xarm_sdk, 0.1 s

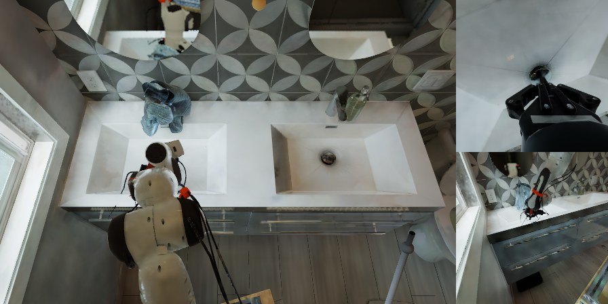R 724 -8 -86, 41 -1 -91, 52 82 23, 0. Camera 86 -133 1098, 44 -11 -89, -25 -97 0
arm.set_servo_cartesian([724.0, -8.0, -85.6, 166.0, 19.9, 142.9])
arm.set_gripper_position(0)

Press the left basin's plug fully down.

arm.set_servo_cartesian([736.6, -8.9, -108.6, 165.4, 20.7, 142.8])
